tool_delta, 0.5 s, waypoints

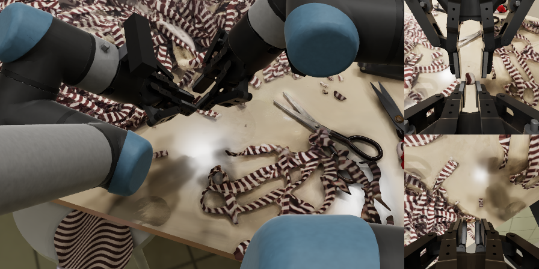R 5 639 471, -56 82 -11, 19 0 -98, 27. L -29 657 465, 70 71 13, 19 0 -98, 13. Camera 768, 0 85 52, 100 0 0

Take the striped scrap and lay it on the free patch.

R502500504500500500479 L500500500500500500490
